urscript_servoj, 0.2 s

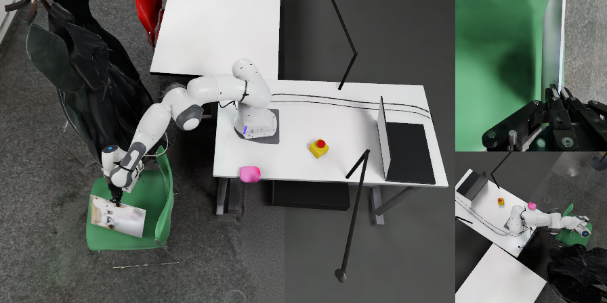R joints 27 71 6 -72 43 152 -3, 632 437 -86, 5 47 -88, 9 87 48, 4. Camera 47 970 1611, 3 -45 -89, -100 -6 0
servoj([0.4798, 1.2426, 0.0964, -1.2492, 0.7560, 2.6564, -0.0568])
rq_move(244)

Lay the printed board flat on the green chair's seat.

servoj([0.4830, 1.2585, 0.0954, -1.2398, 0.7576, 2.6569, -0.0595])
rq_move(255)
